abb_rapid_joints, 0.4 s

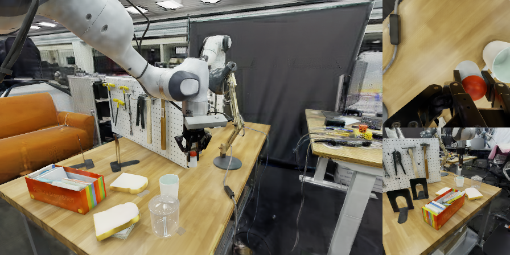R joints -8 44 -7 -82 7 125 -67, 703 -160 165, -2 1 -100, -75 66 2, 30. Camera 141 -463 486, 83 46 -30, 49 -87 1
MoveAbsJ [-7.5,44.4,-7.0,-82.1,7.0,125.0,-66.7], vmax, fine, tool0;
g_MoveTo 30.0;

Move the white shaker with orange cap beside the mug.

MoveAbsJ [-9.3,43.8,-7.4,-92.2,8.4,135.6,-68.4], vmax, fine, tool0;
g_MoveTo 0.0;
